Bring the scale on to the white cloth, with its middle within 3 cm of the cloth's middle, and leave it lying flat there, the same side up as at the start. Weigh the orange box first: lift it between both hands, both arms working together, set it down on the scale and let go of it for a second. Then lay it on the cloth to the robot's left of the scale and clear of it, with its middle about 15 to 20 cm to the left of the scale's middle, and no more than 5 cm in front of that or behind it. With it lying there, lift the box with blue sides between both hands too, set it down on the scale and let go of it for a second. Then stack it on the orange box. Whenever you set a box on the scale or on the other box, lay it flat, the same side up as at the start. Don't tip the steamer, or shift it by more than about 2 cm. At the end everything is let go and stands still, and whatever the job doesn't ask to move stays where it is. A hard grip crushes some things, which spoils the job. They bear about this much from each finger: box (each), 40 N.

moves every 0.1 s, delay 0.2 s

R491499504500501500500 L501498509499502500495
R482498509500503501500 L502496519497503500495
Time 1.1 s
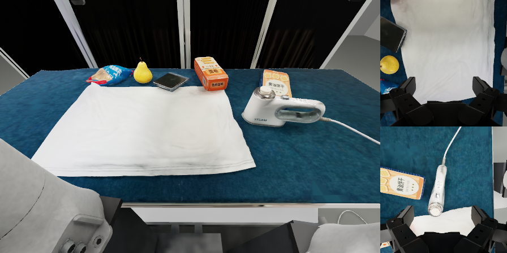C546 R576508335499600500485500401085e561422219 L453509351502600498490498401085e438422236

R471498515500504501500 L504496530496504500488
R468500518500505501500 L505497533495505500491
R471501516500504501500 L504497528495505500495
R471502516500504501493 L503498526495504500490
R471503518500505501493 L503500527496504501490
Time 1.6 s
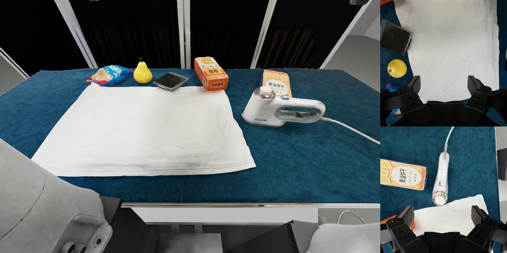C546 R565508341498600500479500402085e561420223 L455508362501600493483493402071e439417250

R468504520500505501495 L504502530495505501490
R481503512 L503501518497503500500
R483504512500502501500 L502502517497503500491
R478507515501504502500 L502504518497504500491
R467510521501505502500 L505508527495505501494
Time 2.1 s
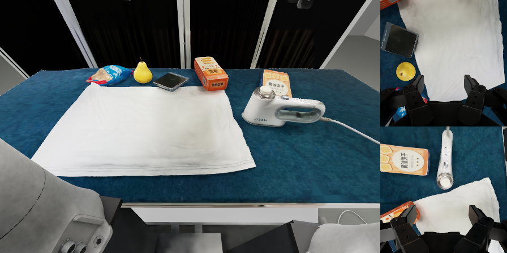C546 R552509348497600500473499404078e561418232 L457509374500599486476487404059e441415269

R480507513 L503507520496503501500
R484506512500502500495 L502506515497502501491
R480509515500503501495 L501506515497503500491
R469515521500504501500 L503512524496505501495
R481511514 L502510517497503501500
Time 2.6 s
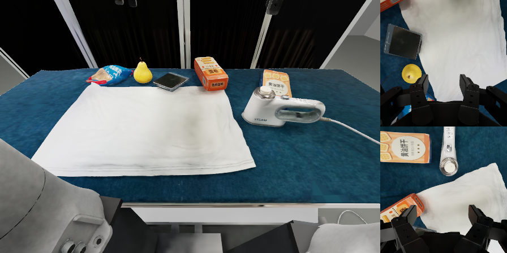C546 R541513355495600502467500406075e560416240 L459512383498598481470481406045e443416281

R485509513500503500500 L502508513498502501492
R482511515501504500500 L502509513497503501492
R473519521501504501500 L503517521496504501495
R484514513 L503514516497503501500
R488512512500502500495 L501511512498502501492
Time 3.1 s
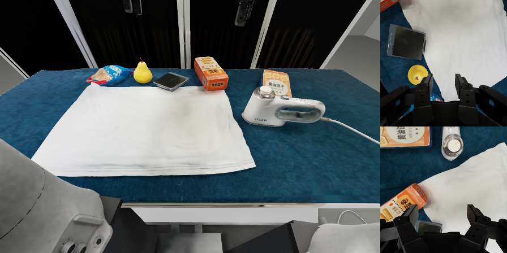C546 R530520364494600503461500408073e559415252 L460518392496597476465476410035e445419293

R483513515500503500495 L500511511498503501492
R474523520500503500500 L502521517496504501495
R485516514 L502516513497502501500
R489513512501502500500 L502512511498502501494
R485515513501503501500 L501513510498503501494
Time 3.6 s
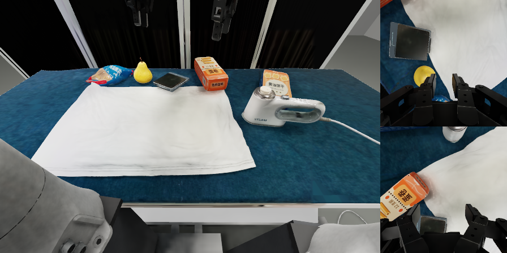C546 R520529371493600503457499410068e559416267 L462527399493596472460471413026e448424306

R478526518500503501500 L502525515497504501500
R486519513 L502519512498502501500
R490514513500502500500 L501515510499502501493
R486516513501503500500 L501515509498502501493
R480529517 L502527512497503501500
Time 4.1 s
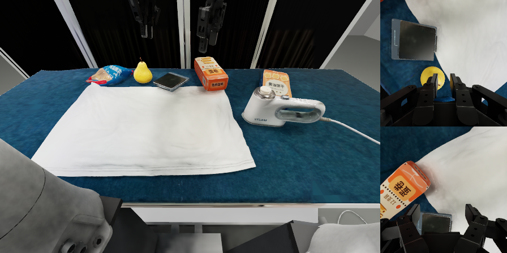C546 R513537377492600503454499411068e558420279 L463536405491595469457468416019e450430316

R487521513 L502520510
R491515513500502500495 L501515510499502501495
R488516514501504500495 L500515509498502501495
R481529517500503500500 L501528512497503501500
R488522513 L501521509
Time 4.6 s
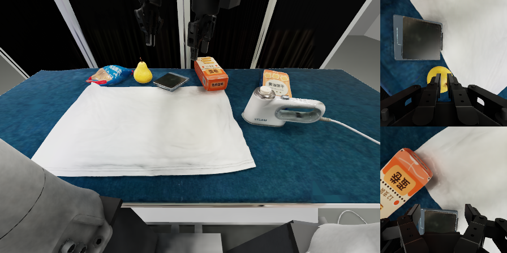C546 R507546384491600505450500413065e557424290 L463544409488593466454465418010e451436322

R493513512501502500500 L501513508499502501495
R492509510 L500509506499502501495
R488517509500502500500 L500516506
R491517510 L501517506499501501500
R495510510 L500509506499501501500
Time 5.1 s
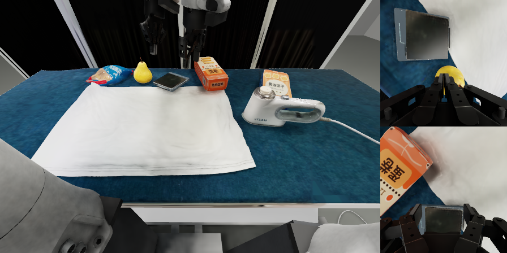C546 R500556389491599505447500415063e555430299 L464554413486592464451462421003e453443329

R496504506 L500504504
R495506503 L500505503499501501490
R497506504500501500500 L499506502
R497507506 L500506503
R497507505 L500506503499501500500
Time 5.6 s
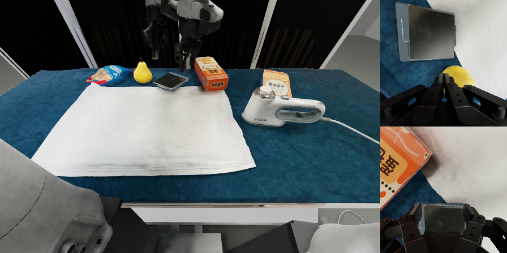C546 R497561392490599505446499416063e553434304 L464559415485592463451460423002e454447333

R497506505501501500500 L500506503
R497505504 L499505502
R498503503 L499503502
R499502502
hold
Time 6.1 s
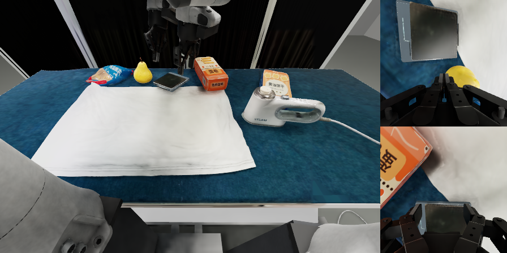C546 R496563394490599506446500416063e552436306 L464561416484591462450459423001e454449334

hold
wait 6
R500508500 L501507498
R500515499 L502515497
R499520500500499500500 L502521497
R499519501 L502521497501499500499
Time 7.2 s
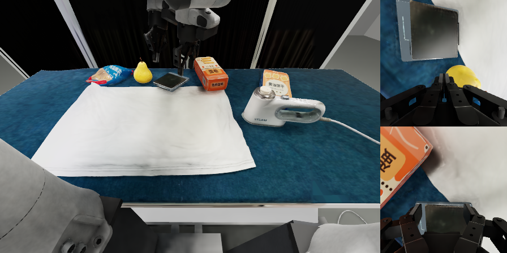C546 R496565394490599506445500416063e552437307 L464563416484591462450459424001e454450335

R499517501 L501518498
R499518501 L501518499
R499517500 L501518500
R499516501 L501518500
R500510501 L501511501
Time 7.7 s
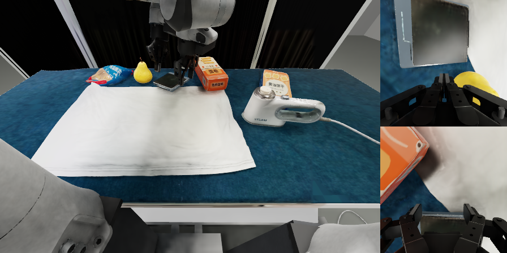C546 R495575394491599505446499416063e550442312 L465573414484591462450459423001e455453337

R500507501 L501507501
R497502503 L504502499
R494501504 L506501497
R491499506 L510501494500499500499
R491499506501500501500 L510500493499499499499
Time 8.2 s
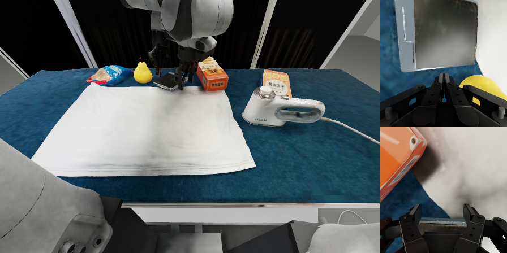C546 R495579395490599506446500416063e549445314 L465578414484591462450459423001e455456338

R492498506 L509500494
R490498505502499502500 L510500494
R490489504502499502500 L510491494
R490480505502500503500 L510482494
R491469504502500503500 L510471494
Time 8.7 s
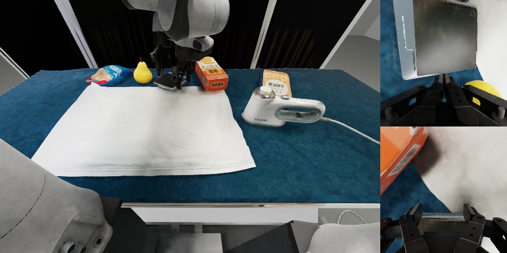C546 R493579396491599506446500416063e548446314 L467578413484591462451459423001e456455338

R491465502 L511469492498499498499
R491466502 L511470492498499498499
R491467502 L511471492498499498499
R491472503 L511476493
R492476503 L511480493
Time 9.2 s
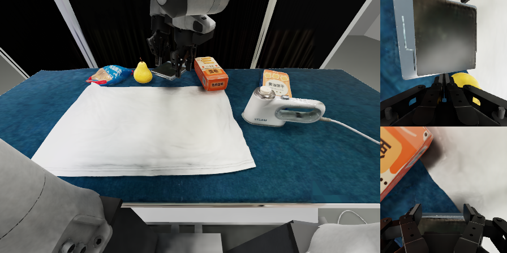C546 R493566396490599507446501416063e550439309 L467564414484591462451459423001e455449334

R491488503 L511492493
R491494503 L511498493
R491497503 L511501493
R491497503 L511501493
R491496504 L511500494
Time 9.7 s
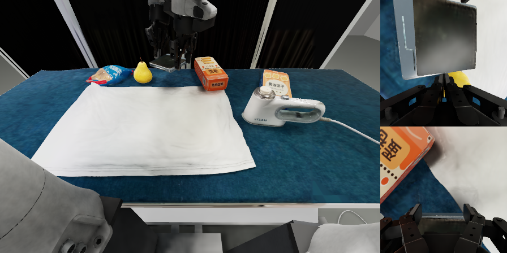C546 R493559396490599507446500416063e551436306 L467557413484591462451459423001e454446332

R491496504 L511500494
R491496504 L510500494
R491496504 L511500494
R491496504 L511500494
R491496504 L511500494
R491496504 L511500494
R491496504 L511500494
R491496504 L511500494
R489498495501498502500 L508502483499497498499
R488500486501496502500 L505504473499495498499
R486501477502494502500 L503505462499493497499
R486501475502493503500 L503505460499493497499
R486502476502494503500 L504505462499493497499
R486502476501494503500 L504506462500493498499
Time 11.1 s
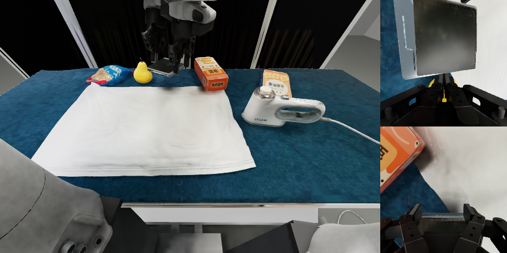C546 R492561389491599506452500413063e551434303 L464559404487591460456459420001e453441328

R485502475502493503500 L503505462500493498499
R485501475502493502500 L503505461500493498499
R485501474502494503500 L504505462500493497499
R485502474501494502500 L504506462500492497499
R485502475501494503500 L504506463500493497499
